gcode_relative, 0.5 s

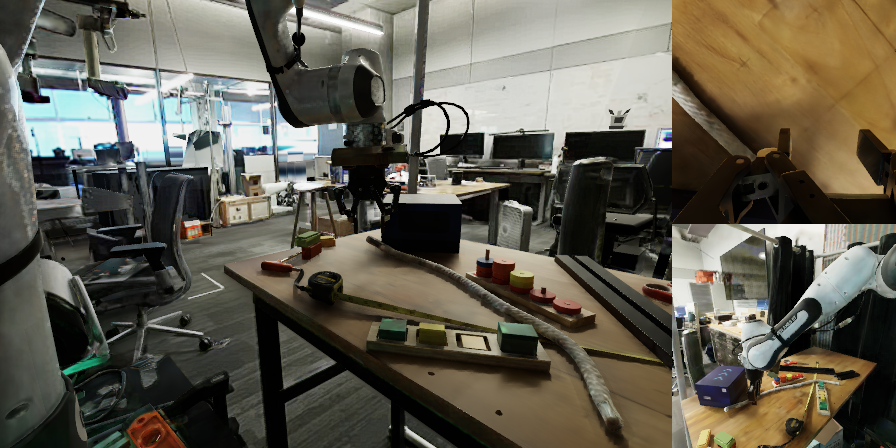R 590 216 88, 6 -1 -100, -67 74 -5, 48. Camera 62 -300 259, 63 75 -21, 76 -65 -2

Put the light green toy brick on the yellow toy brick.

G91 G1 X-15.5 Y60.3 Z3.1 A0.1 B0.7 C-6.2 S47.0
